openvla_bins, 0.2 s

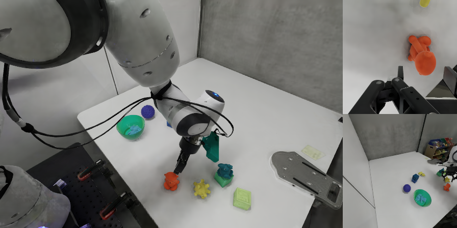R 28 214 696, -31 79 53, -26 47 -84, 61. Camera 737, -2 -73 -68

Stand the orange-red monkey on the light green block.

127 129 128 129 128 127 179
